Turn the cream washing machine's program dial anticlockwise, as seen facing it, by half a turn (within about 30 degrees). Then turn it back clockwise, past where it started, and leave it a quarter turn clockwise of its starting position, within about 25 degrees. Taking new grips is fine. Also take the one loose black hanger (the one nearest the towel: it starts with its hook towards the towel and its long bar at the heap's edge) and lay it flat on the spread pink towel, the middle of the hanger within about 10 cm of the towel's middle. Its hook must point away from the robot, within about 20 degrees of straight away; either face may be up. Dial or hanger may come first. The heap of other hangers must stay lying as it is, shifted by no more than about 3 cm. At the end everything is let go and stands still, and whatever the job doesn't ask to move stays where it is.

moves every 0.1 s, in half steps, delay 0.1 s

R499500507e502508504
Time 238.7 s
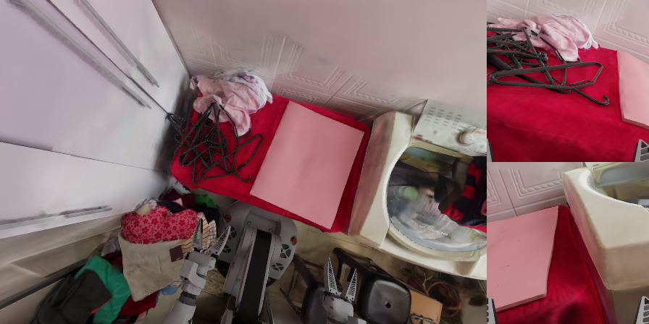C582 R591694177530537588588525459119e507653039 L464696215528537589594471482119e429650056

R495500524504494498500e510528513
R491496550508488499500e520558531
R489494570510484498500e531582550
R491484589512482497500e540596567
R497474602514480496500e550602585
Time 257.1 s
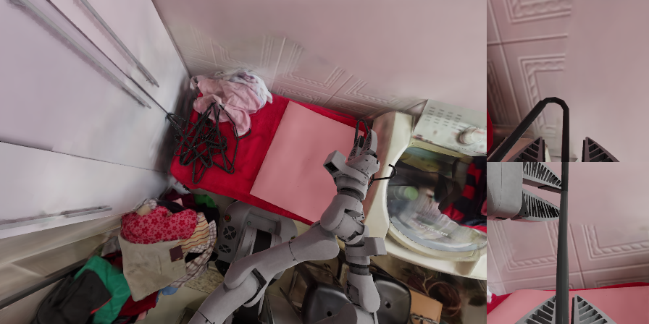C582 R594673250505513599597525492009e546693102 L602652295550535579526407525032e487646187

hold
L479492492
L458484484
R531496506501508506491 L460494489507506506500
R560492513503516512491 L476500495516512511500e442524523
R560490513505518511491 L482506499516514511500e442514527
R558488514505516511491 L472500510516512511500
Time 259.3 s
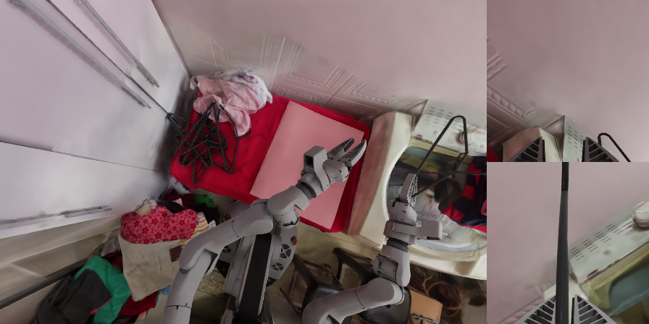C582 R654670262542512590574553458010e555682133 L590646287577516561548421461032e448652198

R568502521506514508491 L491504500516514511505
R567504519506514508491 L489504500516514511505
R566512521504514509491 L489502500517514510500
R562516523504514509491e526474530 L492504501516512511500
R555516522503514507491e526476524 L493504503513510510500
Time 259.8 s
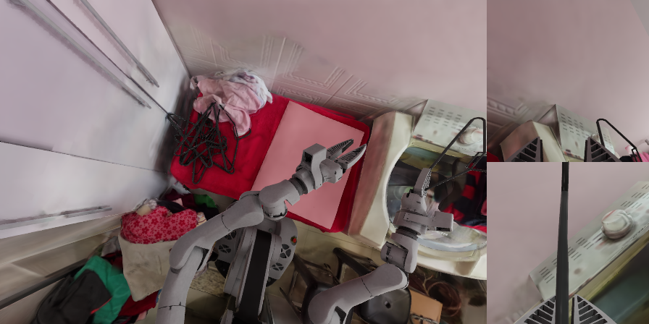C582 R670673267552513585563561452010e560676142 L589646285584515552547432444036e442647200

R539508514502508505491 L493500503510508507500
R514496507 L494502501515512509500
R508494499 L494504496521518513500
R505496498 L493502499524520516500
R505498498 L494500501526520515500
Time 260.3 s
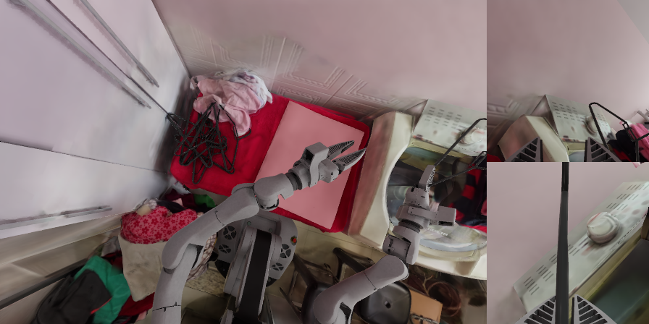C582 R676675270555514582559563449009e563673145 L589646283589515542543445429036e439640203

R504498498 L496498500523520514500
R504498498 L496498500523520514500
R504498498 L497496499525520513500
L497496499525520513500
L499494498523520514500
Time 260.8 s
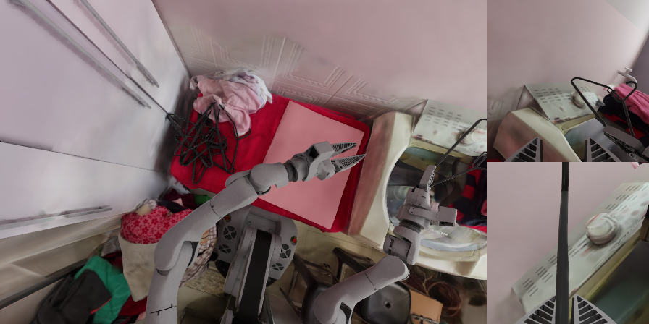C582 R676675270555514582559563449009e563673145 L589647280595519527532467411036e440629206

L502490499525520513500
L505490498525518511500
Re505506491 L508490499519516509500
Re505506491 L506492499514512507500
R499506498 L506492499514510507500
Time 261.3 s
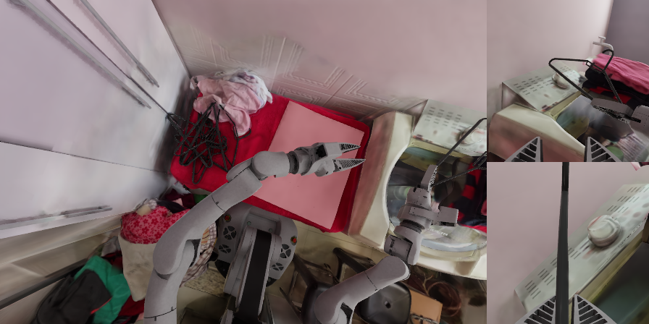C582 R677674270555514582559564450009e564673145 L590647278596525514518488402036e445619208

R496504500 L505496498516512506500
R497502499 L507494497516512506500
R498500501 L506496499511510506500
L503494501505504502500
L502496504e502506499
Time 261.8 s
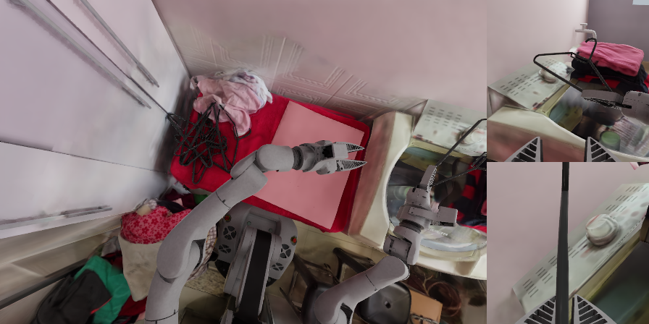C582 R677674270555514582559563450009e564674145 L591647276595529508508499400036e450614208

hold
L499508498
L500504500
hold
hold
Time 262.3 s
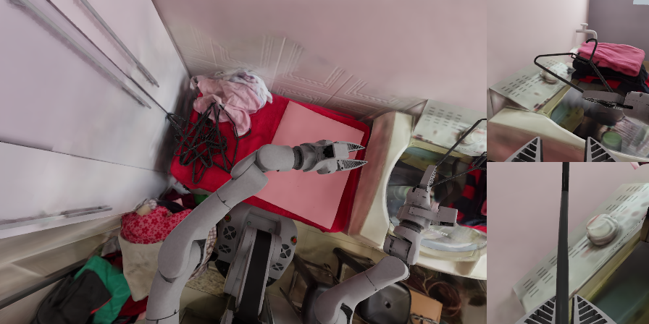C582 R676674270555514582559563450009e564674145 L592647276595529508508500400036e450614208

hold
hold
hold
hold
R521512513499502498491
R541522528
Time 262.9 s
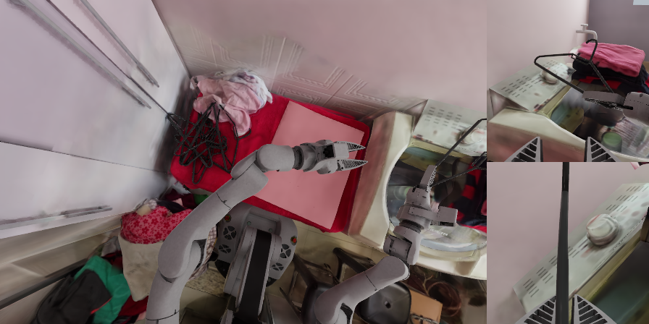C582 R677675270555514582559563449009e565673145 L592647277595529508508500400036e450614208

R548522536497500497491
R554518533
R543512514
R531508495
R518504490497508503491
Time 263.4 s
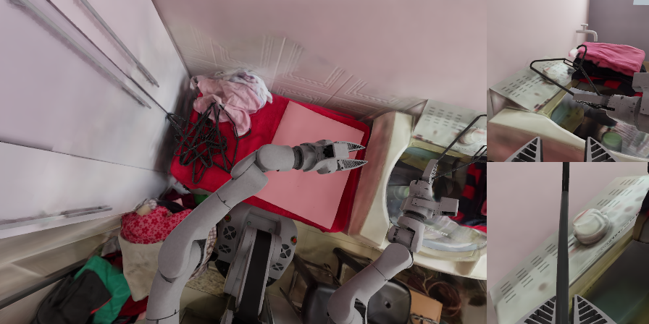C582 R687682276556515582559562448009e573666150 L592647277595529508508500400036e450614208

R512502493494516507491
R508500494492518508491
R512504488491520508491
R501508471493514505490
R491514454496506502490
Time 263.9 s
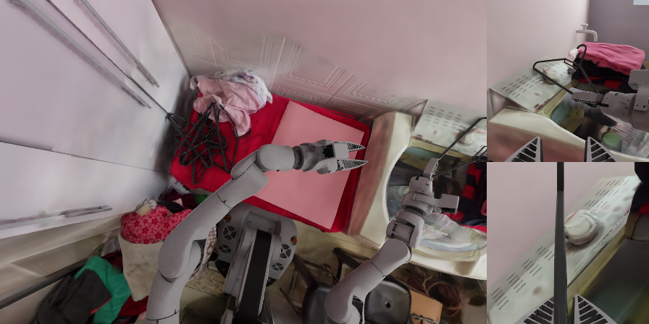C582 R686681277562521576551563442010e569665153 L592647277595529508509500400036e450614208

R486520443
R481526443
R479528446496504500490
R478532449
R490532463495502502490
